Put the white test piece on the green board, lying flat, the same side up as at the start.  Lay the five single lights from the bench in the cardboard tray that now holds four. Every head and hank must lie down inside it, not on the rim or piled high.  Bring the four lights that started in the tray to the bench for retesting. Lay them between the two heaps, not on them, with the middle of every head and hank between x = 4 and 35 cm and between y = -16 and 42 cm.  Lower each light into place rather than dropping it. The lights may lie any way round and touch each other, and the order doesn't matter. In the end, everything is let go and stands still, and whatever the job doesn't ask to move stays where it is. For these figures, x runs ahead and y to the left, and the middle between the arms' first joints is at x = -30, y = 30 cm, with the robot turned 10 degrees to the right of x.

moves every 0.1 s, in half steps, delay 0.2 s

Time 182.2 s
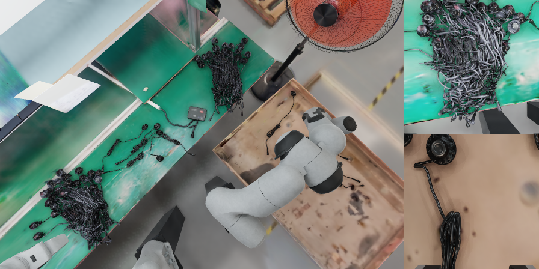C580 R659783302498600503465496594046e583657257 L359702175500600505580497560078e458619111

R385478510496470495500
R385476510495470493500
R391472509498470494500
R391470509498472494500
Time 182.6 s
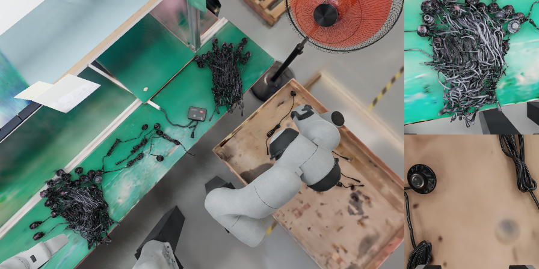C580 R645784307497600502453497588046e578652258 L359702175500600505580497560078e458619111

R398470504498474494500
R409470499498476494500
R420472495498478494500
R437472490498484494500
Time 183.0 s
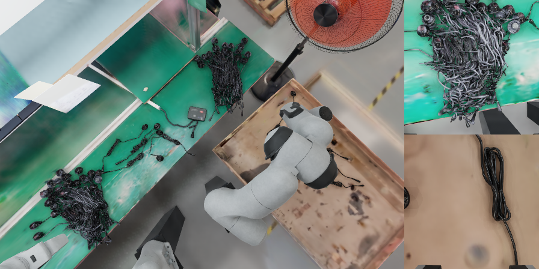C580 R632783312497600501442497582046e573649259 L359702175500600505580497560078e458619111

R446474486498486494500
R453474485498488494500
R454476484500488494500
R457476486500488494500
